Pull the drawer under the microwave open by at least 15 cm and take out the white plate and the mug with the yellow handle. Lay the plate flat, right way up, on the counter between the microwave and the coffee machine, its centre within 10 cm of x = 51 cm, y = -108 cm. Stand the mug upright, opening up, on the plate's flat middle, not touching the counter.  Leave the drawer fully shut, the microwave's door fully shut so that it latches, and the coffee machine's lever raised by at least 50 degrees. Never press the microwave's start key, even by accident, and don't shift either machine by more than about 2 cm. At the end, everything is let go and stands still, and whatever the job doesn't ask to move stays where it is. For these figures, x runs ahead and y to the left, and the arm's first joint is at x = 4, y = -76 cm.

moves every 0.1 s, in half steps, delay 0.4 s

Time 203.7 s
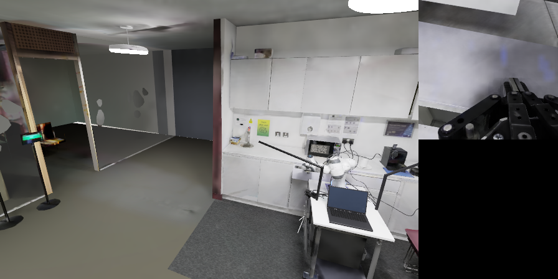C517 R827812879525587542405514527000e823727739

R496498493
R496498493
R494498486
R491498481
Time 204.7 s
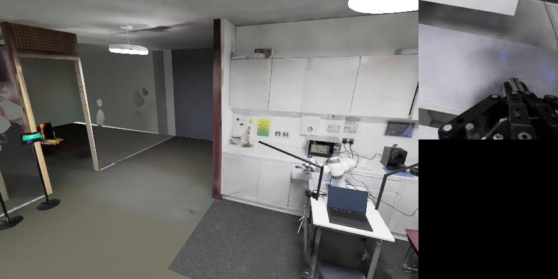C517 R827813879524587542404514526000e823727739

R507498490
R507498492
R509498492
R507498492
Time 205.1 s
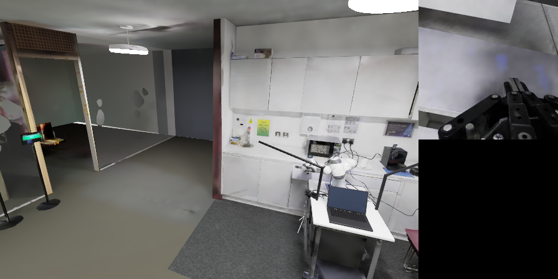C517 R825813877524587543404514525000e825727737

R507498492
R504498493
R502500492
R501500496
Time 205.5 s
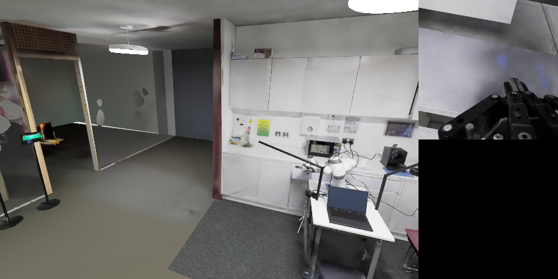C517 R825813877524587543404514525000e825727736

hold
hold
hold
Re492470512
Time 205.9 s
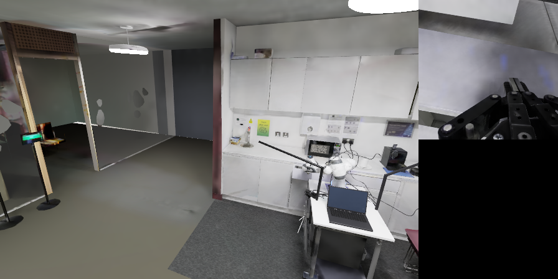C517 R826812876525587543405514527000e826727736

Re487442523
Re481416536
R496502501e479396548
R496504501e479386556
R496504499e482386561
